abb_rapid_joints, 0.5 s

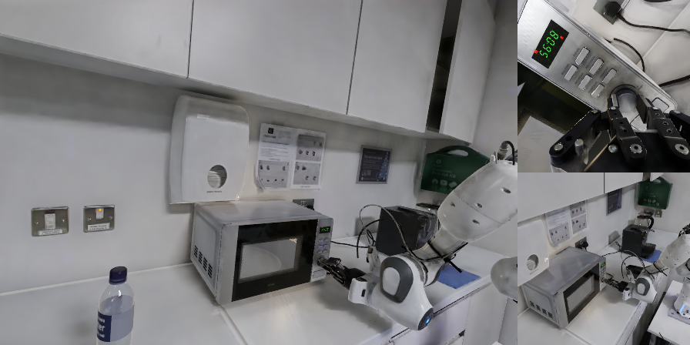R joints -65 -24 113 -148 -129 121 52, 501 278 88, 100 6 -1, 2 -60 -80, 30. Camera -119 960 484, 86 -51 -10, -50 -86 10
MoveAbsJ [-65.5,-23.6,112.9,-148.4,-129.2,121.5,51.5], vmax, fine, tool0;
g_MoveTo 29.8;

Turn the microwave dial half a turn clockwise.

MoveAbsJ [-71.4,-29.5,123.9,-139.8,-102.6,117.9,68.3], vmax, fine, tool0;
g_MoveTo 0.3;
